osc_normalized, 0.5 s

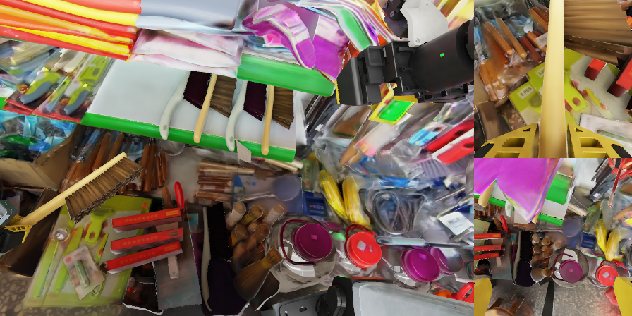R 270 -275 311, 48 1 -88, -2 -100 -3, 93. L 327 395 -102, 50 -57 -65, -78 -62 -5, 18. Camera 49 16 537, 51 -23 -83, -22 -97 13

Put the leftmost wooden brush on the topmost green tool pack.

[0.000, 0.000, 0.000, 0.000, 0.000, 0.000, -1.00, 0.067, 0.102, -0.361, 0.011, 0.001, 0.003, 1.00]
